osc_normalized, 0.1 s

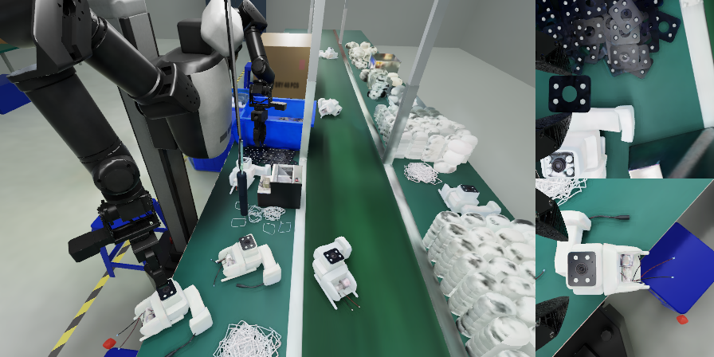R 11 -495 178, 3 -5 -100, -68 73 -5, 64. L 164 271 146, 3 -22 -98, -26 -94 20, 44. Camera 347 -840 819, -10 78 -62, 99 13 0

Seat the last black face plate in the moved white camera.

[0.001, -0.002, 0.005, 0.000, 0.000, 0.000, -0.39, -0.034, -0.027, 0.011, -0.003, 0.000, 0.012, 0.18]
